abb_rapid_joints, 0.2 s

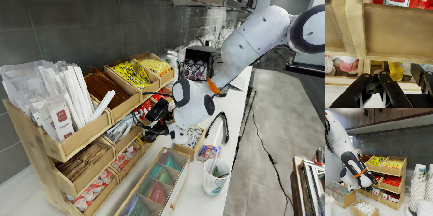R joints -8 40 12 -98 -152 172 -40, 734 73 68, 75 4 -66, 10 -99 5, 39. Camera 362 608 571, 42 -77 -48, -87 -49 3
MoveAbsJ [-8.1,39.8,11.6,-98.3,-151.6,172.2,-40.3], vmax, fine, tool0;
g_MoveTo 39.4;

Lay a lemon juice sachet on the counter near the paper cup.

MoveAbsJ [-8.3,39.8,11.9,-98.2,-151.2,172.5,-41.2], vmax, fine, tool0;
g_MoveTo 39.5;
